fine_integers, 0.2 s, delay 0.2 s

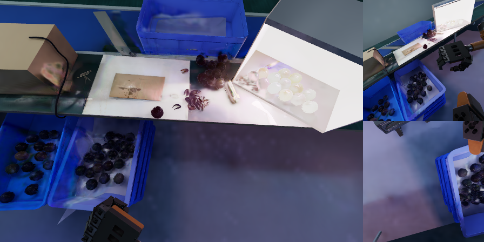R 688 18 85, 16 7 -99, -90 -40 -17, 58, tips -96 -73 150, -110 -132 153, -85 -150 151, -37 -90 43, -19 -109 36. L 475 183 378, 57 -22 -79, -9 -97 21, 91, tips -95 65 157, -132 160 151, -109 181 149, -36 90 43, -18 109 35. Base. Head 20 45. Camera 816 -234 742, 38 -3 -93, -3 -100 1
68808,1824,8517,-25113,16319,-1395,5838,-9598,-7293,14988,-10955,-13235,15342,-8455,-14972,15127,-3712,-9039,4314,-1854,-10900,3567,47501,18288,37817,27701,-241,8870,9139,-9467,6462,15659,-13229,15990,15134,-10867,18090,14873,-3646,9021,4323,-1835,10918,3509,0,0,0,3461,7838

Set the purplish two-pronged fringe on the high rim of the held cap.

68807,1826,8520,-25107,16319,-1389,5751,-9597,-7288,14992,-10916,-13181,15324,-8422,-14920,15105,-3715,-9042,4310,-1872,-10913,3536,47506,18300,37829,27700,-233,8876,9086,-9477,6436,15678,-13244,16005,15127,-10895,18121,14860,-3654,9024,4307,-1874,10939,3425,1358,-1467,-11,3448,7812
